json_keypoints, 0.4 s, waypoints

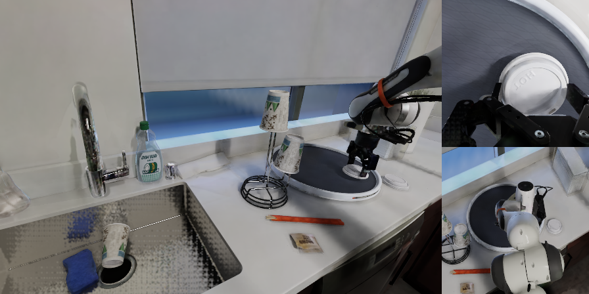R 606 -239 52, 0 0 -100, -93 38 0, 81. Camera 131 559 469, 83 -36 -42, -37 -93 5
{"arm": {"points": [605.7, -238.7, 172.0, 652.5, -258.0, 52.0, 558.7, -219.5, 52.0]}}

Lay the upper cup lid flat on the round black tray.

{"arm": {"points": [608.1, -241.8, 150.8, 645.2, -258.8, 30.8, 570.5, -226.0, 30.8]}}
